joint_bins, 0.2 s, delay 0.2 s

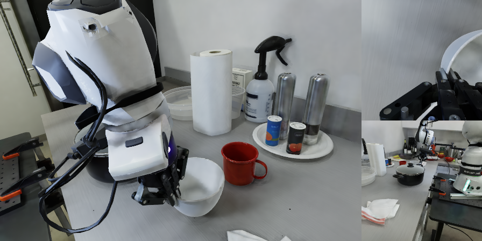R joints -39 28 -7 -125 36 158 -2, 404 -411 89, 22 4 -97, 95 24 22, 5. Camera 262 -668 396, 50 74 -44, 80 -59 -9

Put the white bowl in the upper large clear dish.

128 128 128 128 127 127 129 0
